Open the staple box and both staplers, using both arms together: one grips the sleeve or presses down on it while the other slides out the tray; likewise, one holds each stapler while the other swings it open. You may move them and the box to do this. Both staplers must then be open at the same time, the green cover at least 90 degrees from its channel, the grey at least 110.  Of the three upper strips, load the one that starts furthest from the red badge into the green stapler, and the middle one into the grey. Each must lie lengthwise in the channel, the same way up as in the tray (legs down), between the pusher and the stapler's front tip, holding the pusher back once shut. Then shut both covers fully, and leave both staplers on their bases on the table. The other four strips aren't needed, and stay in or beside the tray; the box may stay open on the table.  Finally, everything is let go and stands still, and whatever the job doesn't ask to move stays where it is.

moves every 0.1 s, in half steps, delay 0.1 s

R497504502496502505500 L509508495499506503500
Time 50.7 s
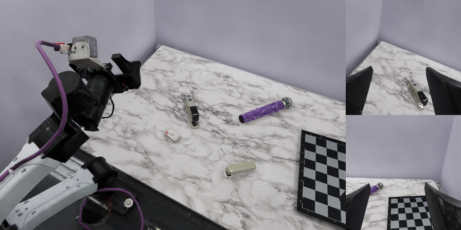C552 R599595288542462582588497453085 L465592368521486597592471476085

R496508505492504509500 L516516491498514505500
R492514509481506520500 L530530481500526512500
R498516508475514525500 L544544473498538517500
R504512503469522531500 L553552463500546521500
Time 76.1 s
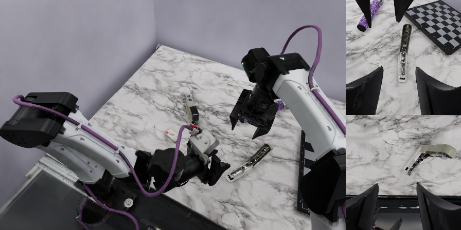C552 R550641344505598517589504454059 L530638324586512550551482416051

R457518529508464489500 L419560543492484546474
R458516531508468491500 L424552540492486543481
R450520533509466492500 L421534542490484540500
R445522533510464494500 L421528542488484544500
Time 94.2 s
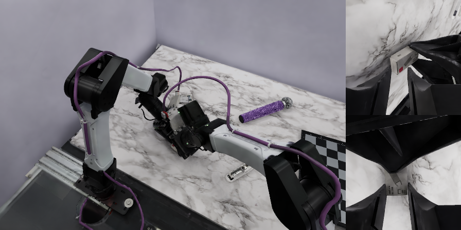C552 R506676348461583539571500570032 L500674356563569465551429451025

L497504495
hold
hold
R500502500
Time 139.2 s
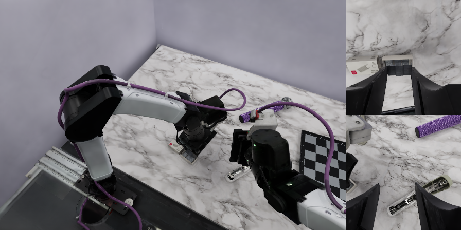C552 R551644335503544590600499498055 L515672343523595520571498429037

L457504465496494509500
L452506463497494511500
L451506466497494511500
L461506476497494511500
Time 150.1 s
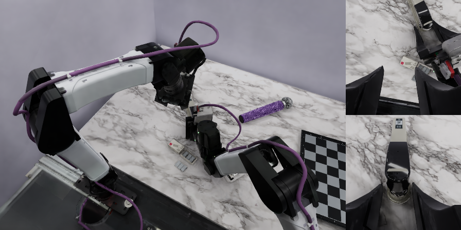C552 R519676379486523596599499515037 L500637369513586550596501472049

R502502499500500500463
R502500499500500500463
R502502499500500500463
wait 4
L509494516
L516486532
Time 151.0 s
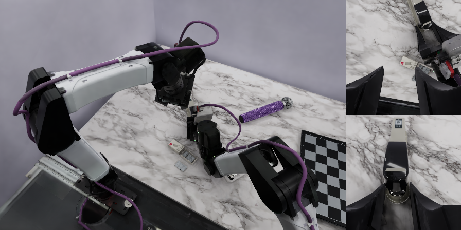C552 R519676379486523596599499515037 L500636369514586550596501472049

L531486556498496501500
L539496570493492504500
L533510562491492508500
L532542544484484509500
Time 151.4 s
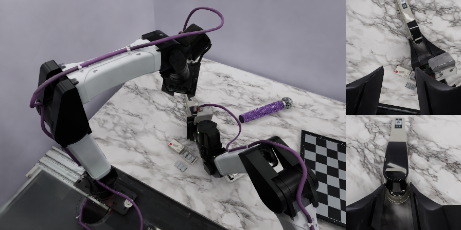C552 R519676379486523596599499515037 L508632379515584552597498476049

L529564527480474509500
L523566517479472507500
L519582505476466507500
L512582493478464506500
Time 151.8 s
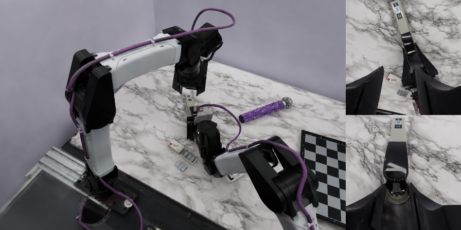C552 R519676379486523596599499515037 L513640384508588546599499485049

L509576488480464505500
L511570487481466504500
L508562489484470504500
L508552489486474503500
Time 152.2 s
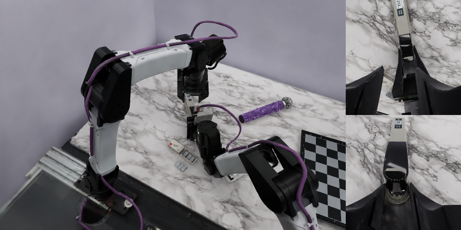C552 R519676379486523596599499515037 L515650384500592539600499502049

L507544487489480504500
L504538486489484504500
L501532486491488505500
L499530487491490505500
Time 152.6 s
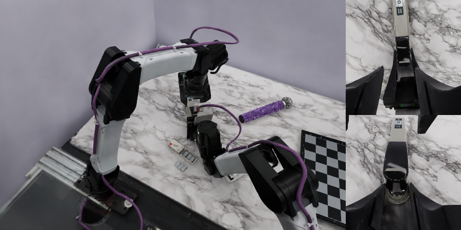C552 R519676379486523596599499515037 L517654384498593537600498509049

L498532485490490506500
L498534485490490506500
L499536487490490506500
L497532486491492508500
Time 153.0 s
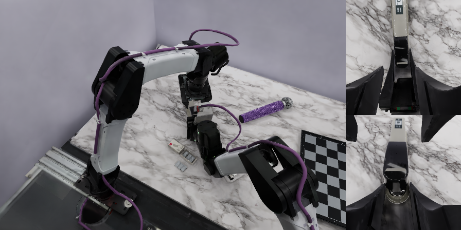C552 R519676379486523596599499515038 L517656383497593535599498513049

L497524486492494507500
L495520487492496507500
L495516487492496507500
L493516488493498508500
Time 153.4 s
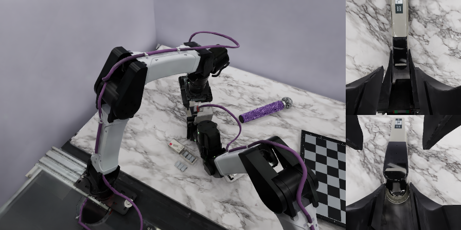C552 R519676379486523596599499515038 L518657383497594535599498514049

L492518486493498508500
L490518487493498508500
L490514490497498506500
L492508493
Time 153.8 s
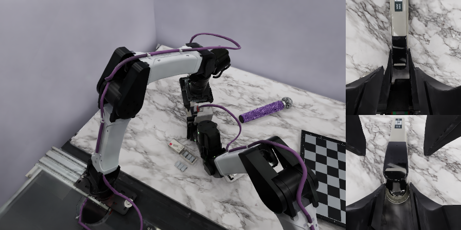C552 R519676379486523596599499515038 L518659382495594533599500515049

L495502498
L495502498
L495502498
L495502498
L496502500
L496502500
L496502500
L496502500
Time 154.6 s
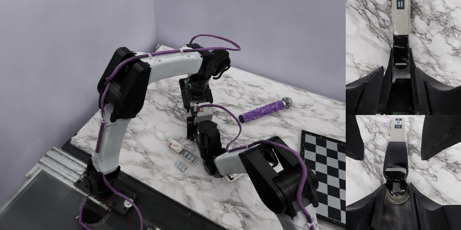C552 R519676379486523596599499515038 L518659382494594532599501516049

hold
hold
L502496503
L501496502
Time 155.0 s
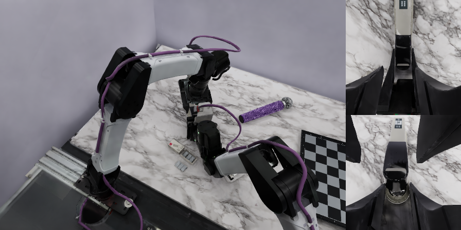C552 R519676379486523596599499515038 L517660381493594532599502516049

L501496502
L501496502
L500496500
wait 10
L503506501495502498500
L504514500489502497500
L508526498481504495500
L513536495474504494500
L514540497475506496500
L515544498475506496500
L515542498477506497500
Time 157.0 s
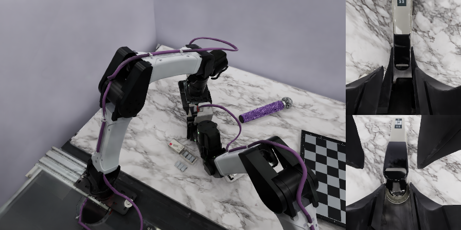C552 R519676379486523596599499515038 L517663381495597525599501515049

L515536498479504496500
L515528503484504495500
L512528505487504498500
L510528506490504499500
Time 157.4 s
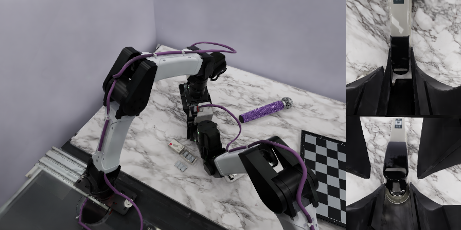C552 R519676379486523596599499515038 L518666380496598519599501514049

L511532508492502498500
L511530508492502498500
L509528508492502498500
L508526507493502499500
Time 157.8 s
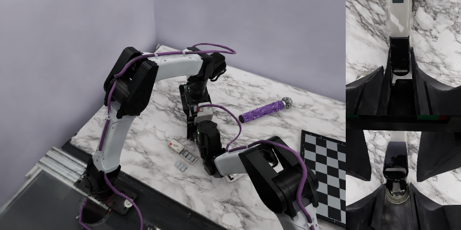C552 R519676379486523596599499515038 L518666380496598518599501513049

L508524507493502499500
L508524507493502499500
L508524507493502499500
L508520507495502498500
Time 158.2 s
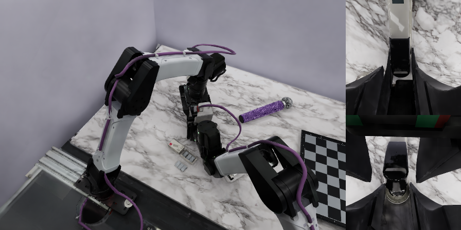C552 R519676379486523596599499515038 L518669380495599516599502513049

L508508507
L507496505
L507492505
L504494503
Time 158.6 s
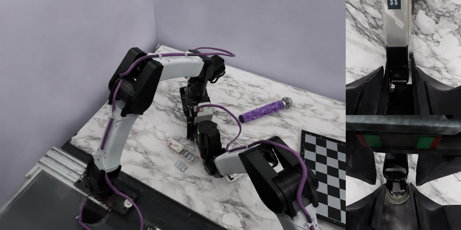C552 R519676379486523596599499515038 L519670380497599515599502512049

L501494502
L500496500
L500496500
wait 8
L498496501
L495496503500498500500
L497498502500498500494
L497498502500498500494
L497498504500498500488
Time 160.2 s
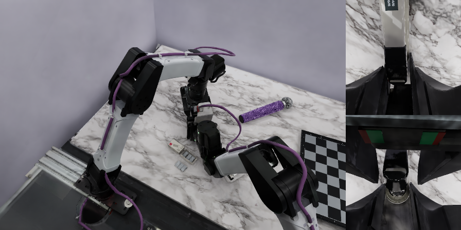C552 R519676379486523596599499515038 L519670381497599515599501512043

L497496504502498499488
L497496504502498499488
L499498503502498499488
L498498501500498500488
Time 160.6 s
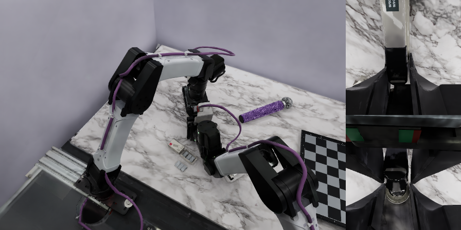C552 R519676379486523596599499515038 L519670381496599515599502513028

L498498501500500500488
L500498500500500500488
L500498500500500500494
L500498500500500500494
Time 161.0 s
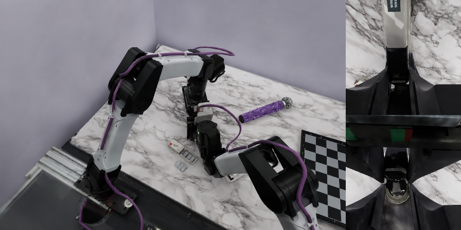C552 R519676379486523596599499515038 L518670381496599515599502513028

L500498500500500500494
L501498502502500499504
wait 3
L499490503502500499506
L498480505
L497464511507500501500
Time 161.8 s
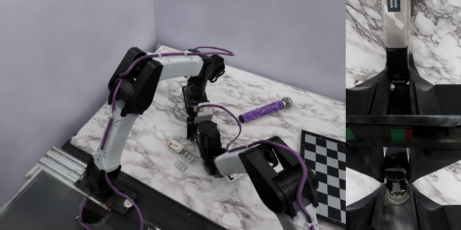C552 R519676379486523596599499515038 L518670381496599515599502513028

L499448519510500501500
L500436528513500499500
L496428534516500500500
L494432538517500502500
